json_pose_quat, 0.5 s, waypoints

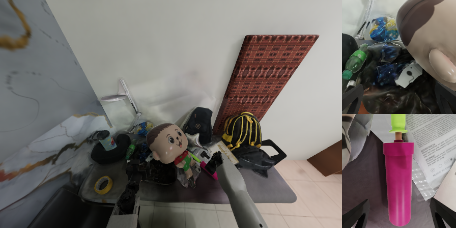R 491 -242 97, 20 -1 -98, 66 -74 14, 75. L 445 255 249, 93 3 -36, 3 -100 0, 89. Base. Camera 153 60 878, 79 1 -61, 0 -100 0
{"right": {"position": [0.491, -0.242, 0.097], "rotation": [0.042, 0.928, 0.360, 0.090], "gripper": 0.075}, "left": {"position": [0.445, 0.255, 0.249], "rotation": [0.008, -0.824, -0.010, -0.567], "gripper": 0.089}, "base": [0.000, 0.000, 0.000]}

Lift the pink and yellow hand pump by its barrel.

{"right": {"position": [0.502, -0.250, 0.029], "rotation": [0.026, 0.933, 0.358, 0.011]}, "left": {"position": [0.445, 0.254, 0.249]}, "base": [0.000, 0.000, 0.001]}
